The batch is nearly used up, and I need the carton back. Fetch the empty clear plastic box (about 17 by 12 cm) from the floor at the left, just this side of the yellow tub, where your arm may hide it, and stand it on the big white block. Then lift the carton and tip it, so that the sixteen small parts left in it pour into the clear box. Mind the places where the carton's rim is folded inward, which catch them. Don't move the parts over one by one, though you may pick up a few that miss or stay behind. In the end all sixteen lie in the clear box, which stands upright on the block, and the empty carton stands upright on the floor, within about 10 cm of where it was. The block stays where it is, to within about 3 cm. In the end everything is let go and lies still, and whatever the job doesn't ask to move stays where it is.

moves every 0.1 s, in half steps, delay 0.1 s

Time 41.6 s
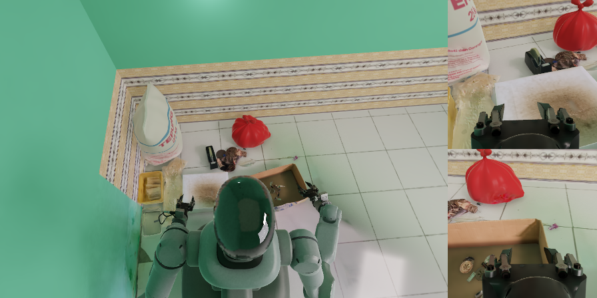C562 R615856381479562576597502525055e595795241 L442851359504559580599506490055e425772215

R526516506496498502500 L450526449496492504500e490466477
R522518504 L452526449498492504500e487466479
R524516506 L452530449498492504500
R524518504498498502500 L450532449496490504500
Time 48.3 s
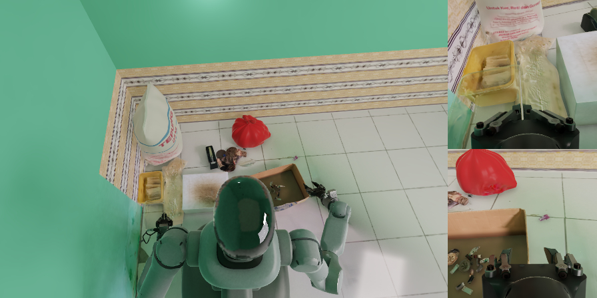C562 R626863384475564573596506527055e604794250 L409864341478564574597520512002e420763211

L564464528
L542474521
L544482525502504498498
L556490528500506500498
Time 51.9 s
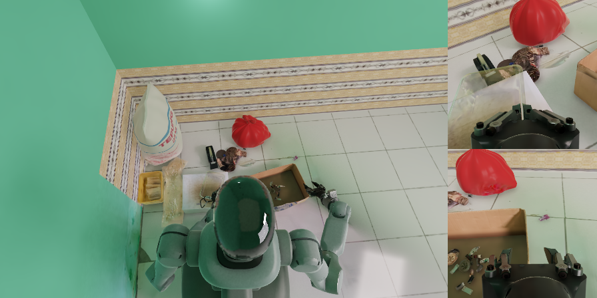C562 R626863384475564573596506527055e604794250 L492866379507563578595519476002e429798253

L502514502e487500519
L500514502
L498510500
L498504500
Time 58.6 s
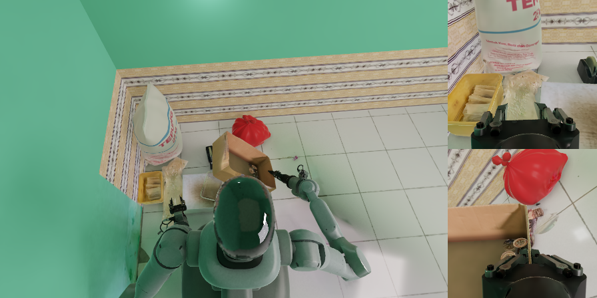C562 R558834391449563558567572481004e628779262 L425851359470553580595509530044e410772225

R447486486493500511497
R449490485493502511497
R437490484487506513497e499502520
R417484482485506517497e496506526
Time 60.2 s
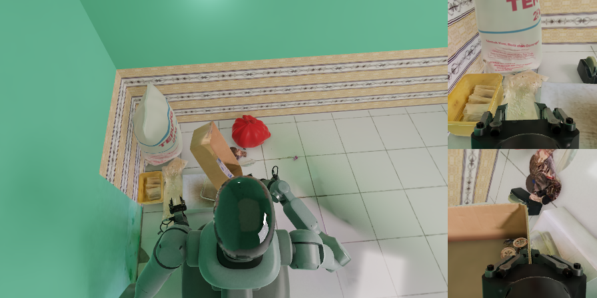C562 R515832379438563546540576449004e615791271 L425851359470553580595509530044e410772225

R445494484491504511497
R447498482489504511497
R438502476487504511497
R422504469483504513497
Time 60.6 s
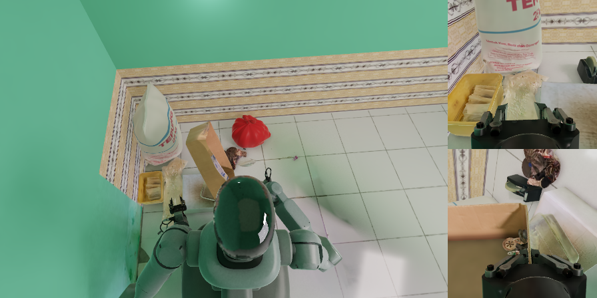C562 R502832375434563542531574440004e606796271 L425851359470553580595509530044e410772225

R446502480489502509497e456522495
R447502482489504509497e453522493
R438504478487506511497
R424506471485504513497
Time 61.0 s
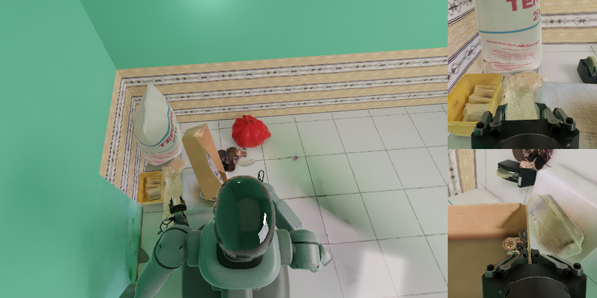C562 R493834371433562539525570433004e598800270 L425851359470553580595509530044e410772225

R448504479488502507497
R450504479488504507497
R444504480489504509497
R438506474487502509497
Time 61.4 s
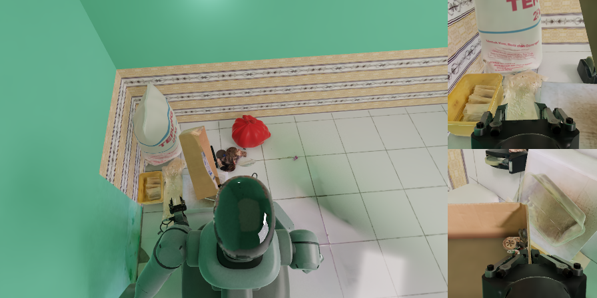C562 R481836366430562536519564425004e590803270 L425851359470553580595509530044e410772225

R455502483490502507497
R463500486492502505497e497502514
R469502488494502504497e505500518
R473504488494500504497
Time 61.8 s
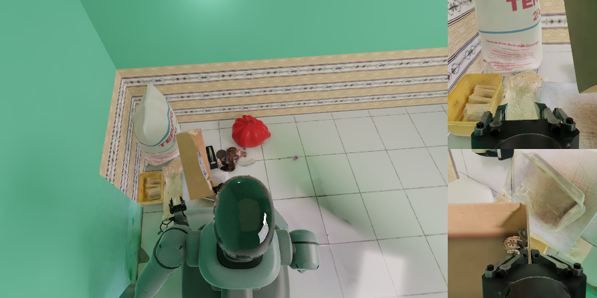C562 R473836364429562533515560421004e586804271 L425851359470553580595509530044e410772225

R479504487494500502497
R479500491496502502497
R479498491e507498516
R481500491496500504497e513496521
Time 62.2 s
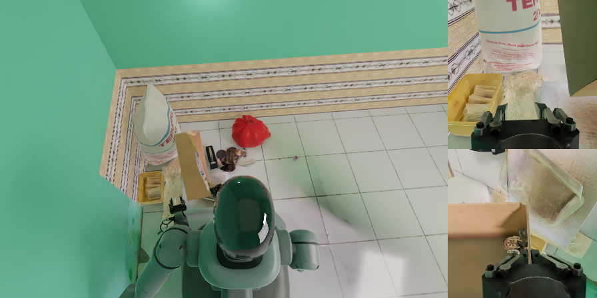C562 R470837362428562533513557419004e585804272 L425851359470553580595509530044e410772225

R485502491
R488504495496500500497
R490498497
R494494498e507498508
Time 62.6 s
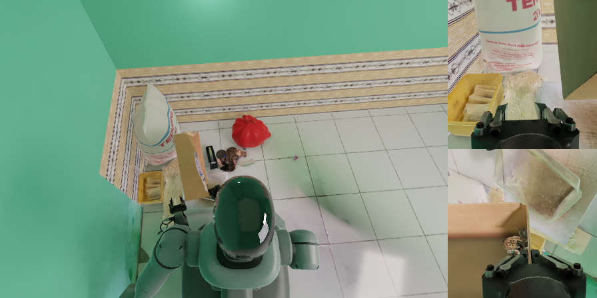C562 R468838361428562531512555418004e586804274 L425851359470553580595509530044e410772225

R496496498e509498507
R498496500
R498496500
R498496500
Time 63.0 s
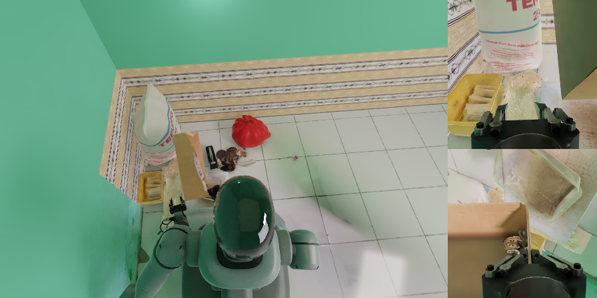C562 R467838361428562531512555418004e586804274 L425851359470553580595509530044e410772225

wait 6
R496502498503502508497
R492506499505502516497
R504514496499504518497
R514516503495508518497
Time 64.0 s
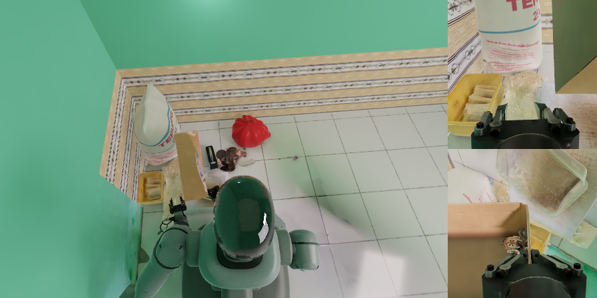C562 R465837360422554533506558419004e588804271 L425851359470553580595509530044e410772225

R517512507497508514497e523494484
R514512503497506512497e522494493
R512512499497504510497
R512512499497504512497
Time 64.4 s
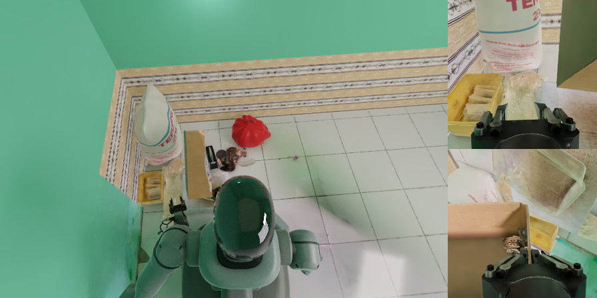C562 R467838361419546535497557418004e590803268 L425851359470553580595509530044e410772225

R512510503497504512497
R514512503497504510497
R512512503497504512497
R512512501497504512497
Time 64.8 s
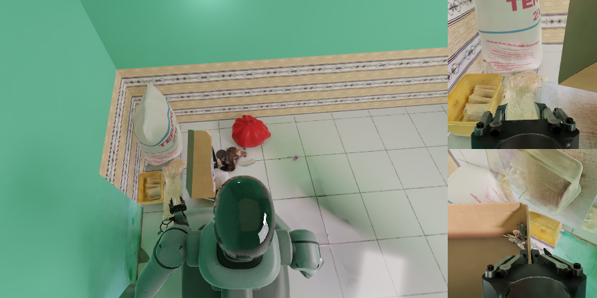C562 R469838361415538536489555417004e591802264 L425851359470553580595509530044e410772225

R514514501497502512497
R512512501497502512497e486502477
R514512503497504510497e482502475
R510508503497504512497
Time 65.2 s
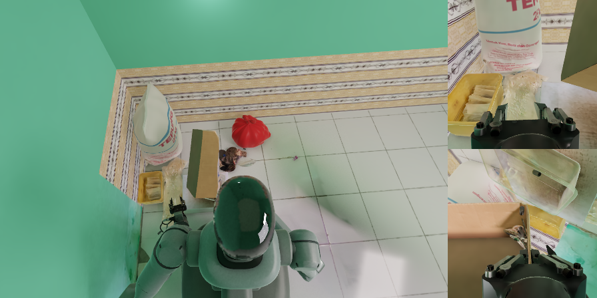C562 R471840361413531537484553417004e591802262 L425851359470553580595509530044e410772225

R510504503499504514497
R512508503499502512497
R512510499497502512497
R512508503497502512497e483502485
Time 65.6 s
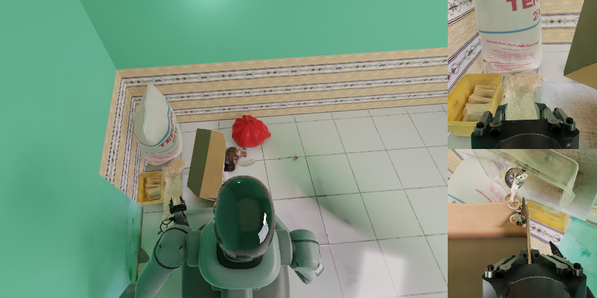C562 R472839362410522538476550417004e589802259 L425851359470553580595509530044e410772225

R512510501497502512497e481504485
R510508501497502512497
R512510501497502512497
R512510499497502512497
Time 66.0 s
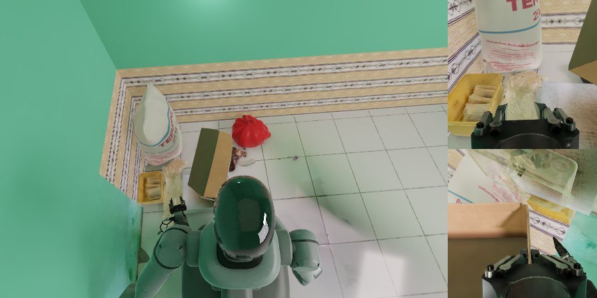C562 R474840362409514539472547416004e587803258 L425851359470553580595509530044e410772225

R506510502498502506497
R502508500
R500504498
R500504498
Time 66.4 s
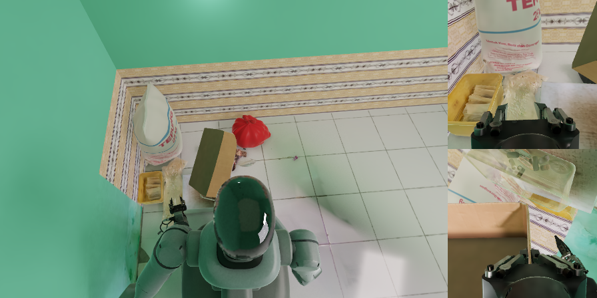C562 R475841362409511540469545416004e588802258 L425851359470553580595509530044e410772225

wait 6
R527494512510502493497
R556490522519504487497
R550488523517504489497
R550488523517504487497
R558486524519504483497
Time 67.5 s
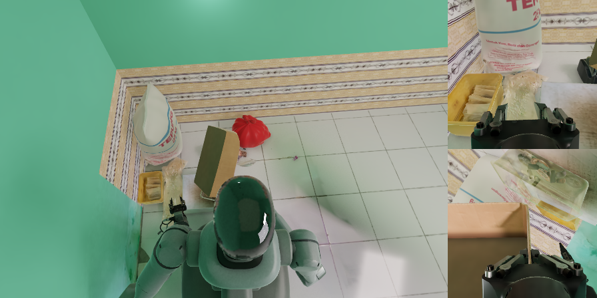C562 R484840365411514543472557423004e592801257 L425851359470553580595509530044e410772225

R562484528519504485497
R564486528521504485497
R566486528523504480497
R562488526519504483497e553476506
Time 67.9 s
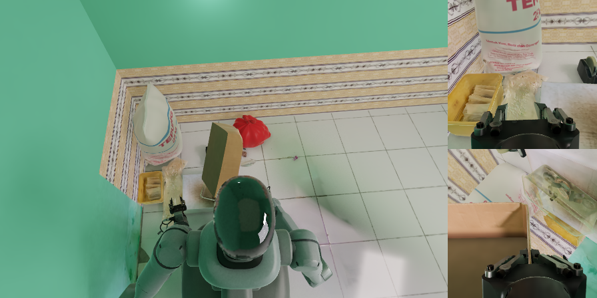C562 R496838371414519547479571433004e599798257 L425851359470553580595509530044e410772225

R562486526519504483497e559474512
R566492524521502479497
R560490522519502481497
R564488526519504481497
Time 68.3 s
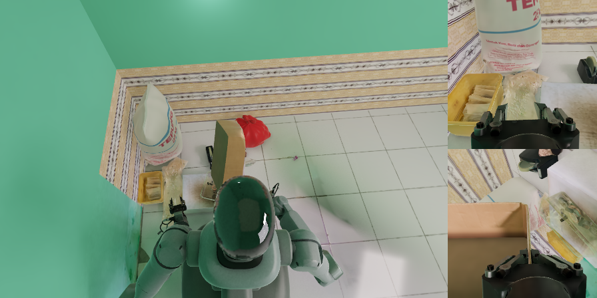C562 R508836376418523552487582444004e609793258 L425851359470553580595509530045e410772225

R568490525521504479497e559464514
R564492526519502481497e561462520
R563496520517500479497
R565498520519500479497
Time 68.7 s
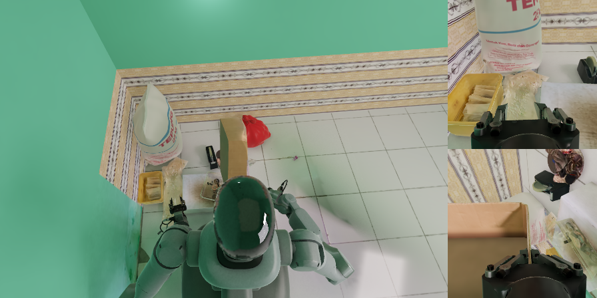C562 R521835380422527556499589455004e617788259 L425851359470553580595509530045e410772225

R562494524517502481497
R564496524517502479497e547462515
R570498523518502477497e551454517
R563500518517500479497
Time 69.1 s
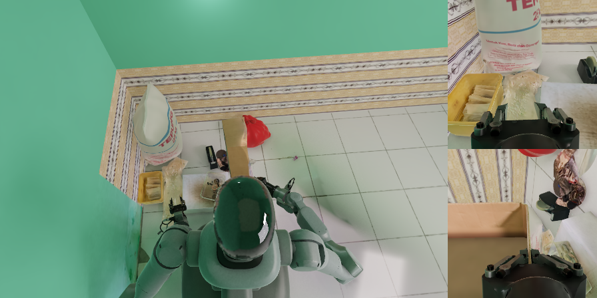C562 R534834385427531561512594467004e624782260 L425851359470553580595509530045e410772225

R561504518515500479497
R570504521516500475497
R566502522514500477497e533464510
R565504520515500479497e533464512
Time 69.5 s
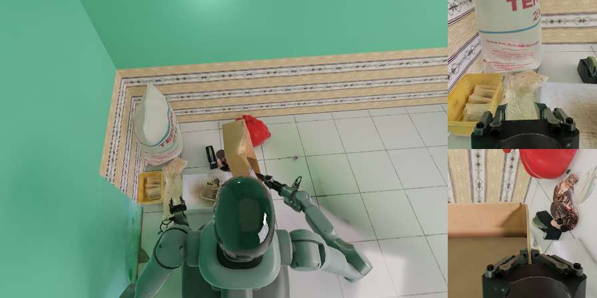C562 R544835388431535563526594476004e630776261 L425851359470553580595509530045e410772225

R569508517516498475497
R565512516512500477497
R565508518512500477497
R569510519514498475497
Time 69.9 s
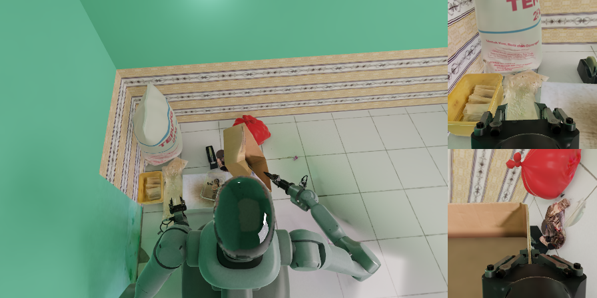C562 R557837391437540566543589486004e635770263 L425851359470553580595509530045e410772225

R565508518512498477497
R565510518512498477497
R569514517514498475497
R565514516512498477497
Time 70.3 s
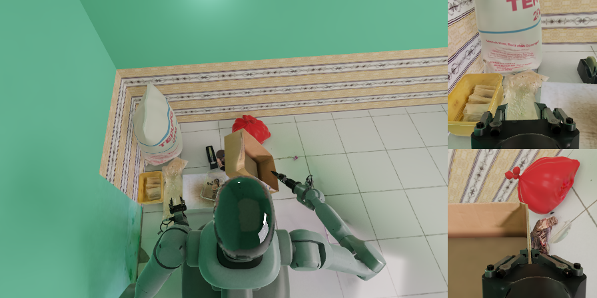C562 R569839393442544568556583494004e637766264 L425851359470553580595509530045e410772225

R563518512510498477497
R567520513512496475497
R561520512510496477497
R561524512510496475497
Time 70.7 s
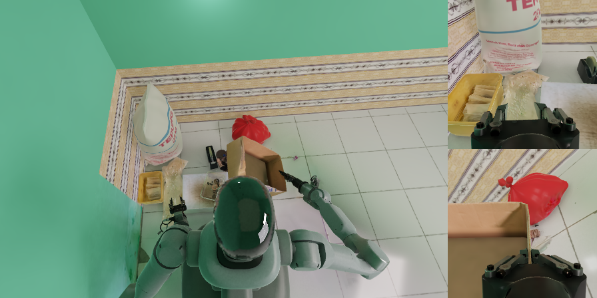C562 R583844396448549570571571503004e639763265 L425851359470553580595509530045e410772225

R565526512510496473497
R559524510508496477497
R559526510508494477497e498504504
R563532510510494473497e496508504
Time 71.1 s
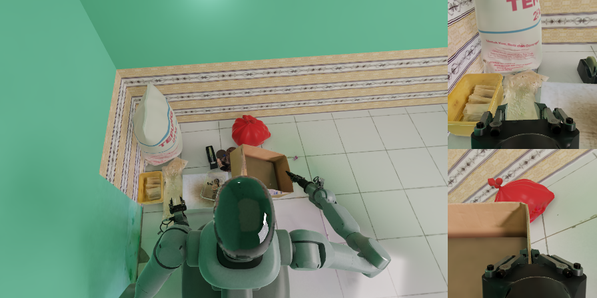C562 R593850397454553571582556511004e640763266 L425851359470553580595509530045e410772225

R557528510508498477497
R551530511506494478497
R555538508508492473497
R551536507506494478497
